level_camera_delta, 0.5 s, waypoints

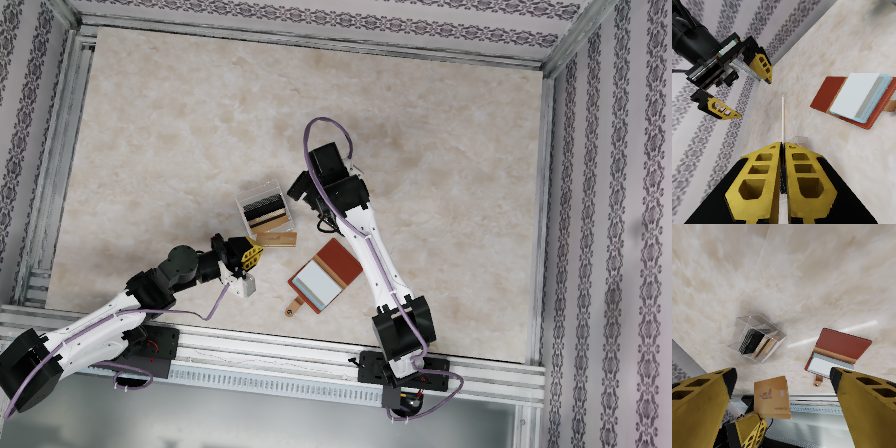R -39 1287 268, -27 96 10, 79 28 -54, 92. L -166 1293 181, 86 35 37, 0 72 -69, 1. Camera 1451, 0 98 18, 100 0 0

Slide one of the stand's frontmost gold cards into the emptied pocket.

R490486489503478499501 L504514483543511510499
